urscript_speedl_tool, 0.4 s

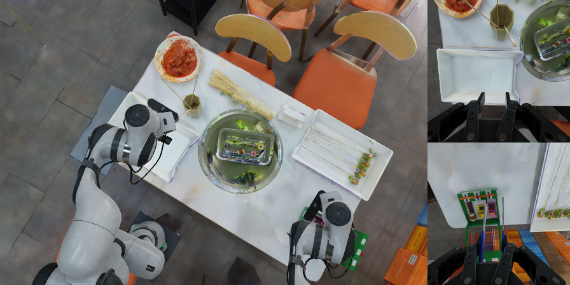R 460 1233 -134, 31 94 -15, 54 -4 84, 46. L -220 1197 191, -1 100 0, 86 0 -52, 45. Camera 1475, 0 99 14, 100 0 0

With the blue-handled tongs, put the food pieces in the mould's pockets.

speedl(in_tool([0.222, 0.043, -0.036, 0.08, 0.24, 0.36]), a=5) # right
rq_move(127) # right
speedl(in_tool([0.000, 0.000, 0.000, 0.00, 0.00, 0.00]), a=5) # left
rq_move(126) # left
